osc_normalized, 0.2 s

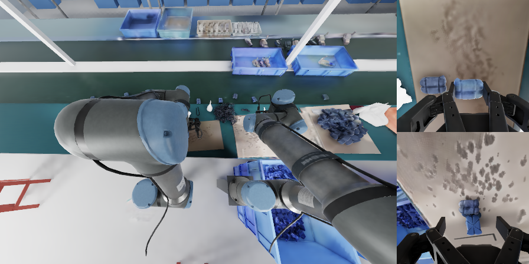R 350 -432 82, -13 -28 -95, 96 -28 -5, 87. L 339 103 35, 0 0 -100, -100 -9 0, 47. Camera 71 1 759, 37 3 -93, 2 -100 -2

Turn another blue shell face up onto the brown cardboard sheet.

[-0.001, -0.001, -0.002, -0.008, 0.001, 0.007, -1.00, 0.003, -0.001, 0.003, -0.002, -0.005, -0.001, 0.82]
